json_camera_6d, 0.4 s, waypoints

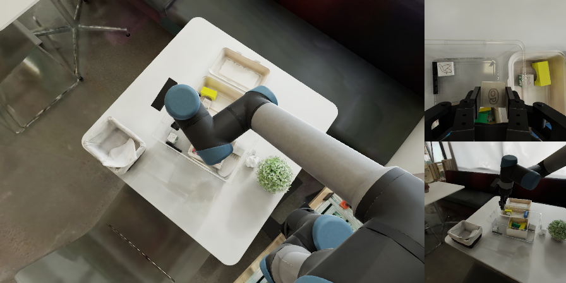R -83 -95 813, -6 -3 100, 55 -84 1, 28. Camera 945, 0 -25 -97
{"arm": {"position": [-0.083, -0.095, 0.813], "rotation": [-0.836, -0.545, -0.072, 0.546, -0.838, 0.006], "gripper": 0.028}}

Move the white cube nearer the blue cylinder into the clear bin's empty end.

{"arm": {"position": [-0.100, -0.082, 0.887], "rotation": [-0.808, -0.576, -0.125, 0.584, -0.811, -0.038], "gripper": 0.000}}
